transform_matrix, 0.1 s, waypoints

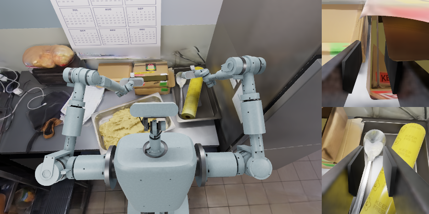R 712 -242 233, 64 11 -76, 17 -98 0, 24. L 748 164 155, 77 1 -64, 1 -100 0, 30. Camera -198 -9 1271, 52 -2 -85, -2 -100 1
right matrix: 0.751 0.173 0.637 0.712 0.129 -0.985 0.115 -0.242 0.648 -0.004 -0.762 0.233; gripper: 0.024
left matrix: 0.644 0.014 0.765 0.748 0.011 -1.000 0.009 0.164 0.765 0.002 -0.644 0.155; gripper: 0.030

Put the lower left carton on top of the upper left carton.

right matrix: 0.752 0.176 0.635 0.712 0.132 -0.984 0.117 -0.243 0.645 -0.004 -0.764 0.233; gripper: 0.025
left matrix: 0.649 0.008 0.761 0.748 0.005 -1.000 0.006 0.164 0.761 0.000 -0.649 0.153
